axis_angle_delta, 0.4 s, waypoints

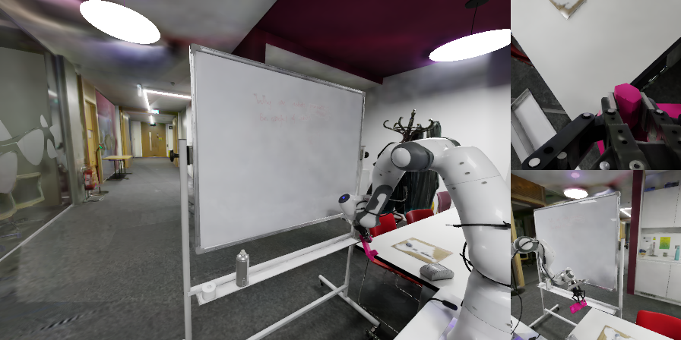R 485 -300 98, -15 -61 -78, -69 63 -36, 25. Camera -43 806 639, 86 -49 -14, -49 -87 4

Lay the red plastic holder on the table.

position: -2.3 -6.5 0.4; rotation: -0.45 0.67 0.59 31.0; gripper: 0.0
